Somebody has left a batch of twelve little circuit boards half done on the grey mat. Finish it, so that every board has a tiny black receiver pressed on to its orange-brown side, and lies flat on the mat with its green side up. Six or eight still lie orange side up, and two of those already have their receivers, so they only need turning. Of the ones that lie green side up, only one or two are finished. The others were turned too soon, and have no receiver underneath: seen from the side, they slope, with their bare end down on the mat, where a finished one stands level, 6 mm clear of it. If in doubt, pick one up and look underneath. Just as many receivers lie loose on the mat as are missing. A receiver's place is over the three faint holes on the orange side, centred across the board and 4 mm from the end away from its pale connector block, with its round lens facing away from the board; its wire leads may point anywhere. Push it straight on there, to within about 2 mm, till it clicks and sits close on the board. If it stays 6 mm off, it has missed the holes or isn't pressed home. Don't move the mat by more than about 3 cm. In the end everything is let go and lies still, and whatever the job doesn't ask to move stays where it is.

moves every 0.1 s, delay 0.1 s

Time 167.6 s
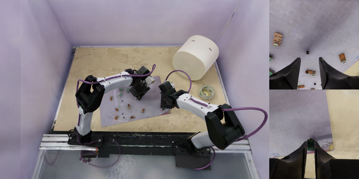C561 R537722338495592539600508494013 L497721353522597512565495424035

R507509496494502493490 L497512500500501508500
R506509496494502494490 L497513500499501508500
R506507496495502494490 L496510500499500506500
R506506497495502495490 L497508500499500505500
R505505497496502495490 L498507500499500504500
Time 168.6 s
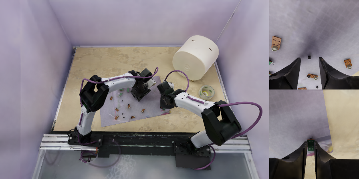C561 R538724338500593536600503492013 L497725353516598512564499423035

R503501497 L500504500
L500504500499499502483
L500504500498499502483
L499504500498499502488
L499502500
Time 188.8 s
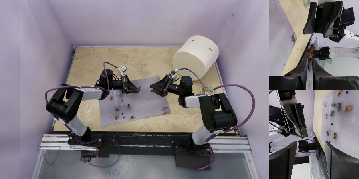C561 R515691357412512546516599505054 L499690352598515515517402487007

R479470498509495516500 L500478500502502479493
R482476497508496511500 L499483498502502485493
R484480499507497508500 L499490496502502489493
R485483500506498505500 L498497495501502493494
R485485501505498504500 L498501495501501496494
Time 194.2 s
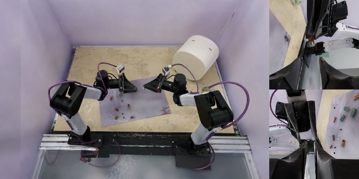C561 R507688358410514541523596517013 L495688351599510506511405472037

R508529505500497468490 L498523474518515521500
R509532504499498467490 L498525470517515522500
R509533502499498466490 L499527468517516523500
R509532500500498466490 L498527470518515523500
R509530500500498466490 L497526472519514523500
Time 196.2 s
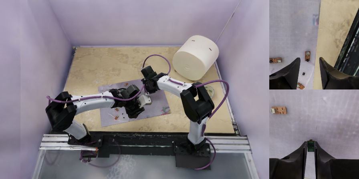C561 R512721362483591537596508526013 L493717322546589502525488404037

R508509500498500491490 L496515501508504510500
R505508500498500492490 L498512500507504508500
R504508500498500493490 L500512498505505507500
R504508499498500494490 L500511499504504506500
R504507500498500495490 L500511500503503506500
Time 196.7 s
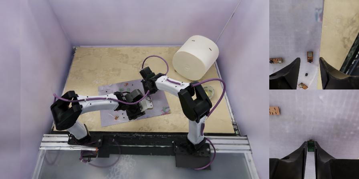C561 R513723362487592537597504526013 L492721322539592506523497403037

R503506501498500495490 L501510499503503505500
R503507501498500495490 L502509499502503504500
R503506501498500496490 L502507499502503503500
R502505501498500496490 L502506499501503503500
R502504501499500496490 L503504499501502502500
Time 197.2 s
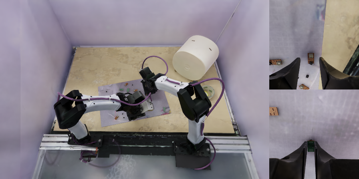C561 R513723362487592537597503526013 L491724322534594507522499402037

R502504501499500496490 L504503498
R503504500499500497490 L503502498
R503503499498500497490 L503502498
R503502498 L502502498
L501502499
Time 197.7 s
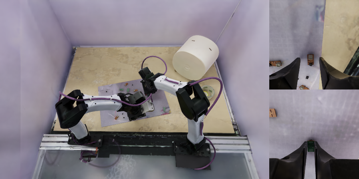C561 R513724363490593536597500526013 L492724322534594507521500402037

hold
hold
hold
hold
R500500500500500501514 L500500500500500500462
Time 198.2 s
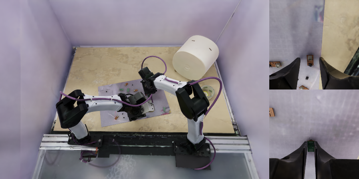C561 R513724362491593535597500526013 L492725322533594507520500402037

R500500500500499501514 L501500500500500500462
R500500500500499501513 L501500500500500500476
L500500500500500500494
L500499501500500499494
L500499501500500499494
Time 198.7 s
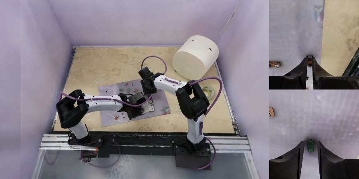C561 R513724362491593535596500527026 L492725322533594507520500402007

hold
R498499499
R498499499
R499495500
R500492500
R500485500501501501528
R500478500501501502529
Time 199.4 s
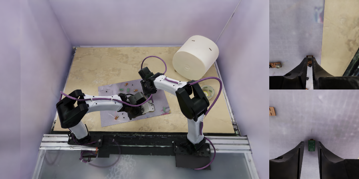C561 R513725362490593535596500527034 L492725322534594507520501402007

R500470499501501504520 L499499498
R500462500501501507500 L499499498
R500457501502501512500 L500495499
R501456502502502515500 L499492499
R503461501501503518500 L500486500499499499494
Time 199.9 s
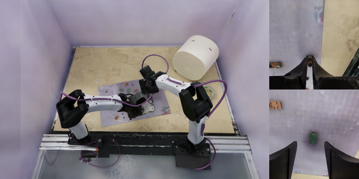C561 R513717361483592535596508527054 L492725322534594507520501402007

R504469496499503520500 L500479501498499497494
R504478492498502521500 L501472505495497494494
R502481493498502523500 L502468509493494491493
R498478496499502525500 L501468513490491488493
R495475498501502526500 L501470513488490486493
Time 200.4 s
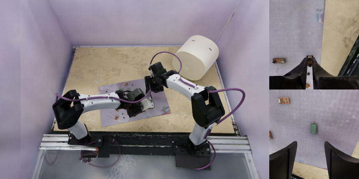C561 R517711359465588533593528523054 L493717325540592505524495403007

R494473499501502527500 L501473512485489483493
R494472498502502527500 L503473513483488481493
R494472499501502527500 L506473513482487478493
R495472499501502527500 L508473514482487477493
R494472499501501527500 L510472514483488475493
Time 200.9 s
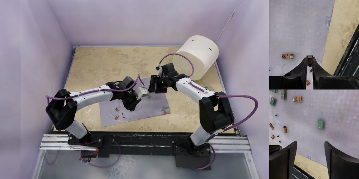C561 R518706357445576534583552519054 L492711332557582498536473410007

R495472498502501528500 L510473513483488475493
R495471497502501528500 L509474512482488475493
R495469497502500528500 L508475511481488475493
R495468499503500528500 L508475511481488475493
R495467499503500528500 L508475512481488475493
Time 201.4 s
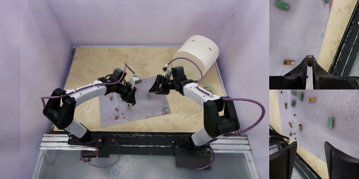C561 R519701355427559536567573515054 L493703339577564497540448425007

R496468498503500527500 L508475512481488475493
R497467497503500527500 L508475513481488475493
R497466497503500527500 L507475514482488475493
R498466497504500528500 L507475515482488475493
R499465497504499527500 L507475516482488474493
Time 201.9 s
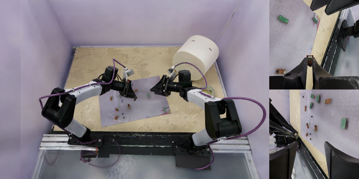C561 R519697354416537539544589511054 L495697345591542502535425444007

R500465497504499527500 L506476518482489475493
R499466498504499526500 L506477519481489475493
R498471497503499525500 L505477520482488475493
R493476497502499523500 L504476518483488475493
R489475498503499521500 L504475518484488476493
